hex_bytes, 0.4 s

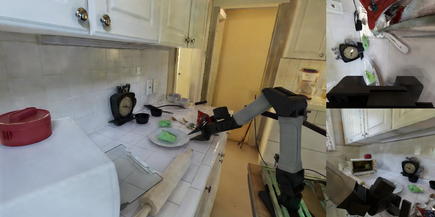R 172 428 855, -77 49 41, 44 87 -22, 26. Camera 450, 2 31 95, 100 -6 0

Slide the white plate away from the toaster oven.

7B08077FC7F38027F9A4A
